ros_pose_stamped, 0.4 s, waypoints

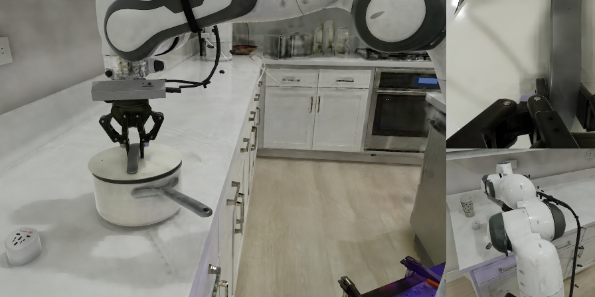R 498 479 139, 0 -1 -100, 28 96 -1, 22. Camera -272 630 449, 84 -40 -37, -43 -90 0
pose: {position: {x: 0.4983, y: 0.4794, z: 0.1391}, orientation: {x: -0.144, y: -0.990, z: 0.005, w: 0.000}}
gripper: {position: 0.0215}

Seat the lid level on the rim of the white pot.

pose: {position: {x: 0.4984, y: 0.4795, z: 0.1338}, orientation: {x: -0.144, y: -0.990, z: 0.005, w: 0.001}}
gripper: {position: 0.0611}
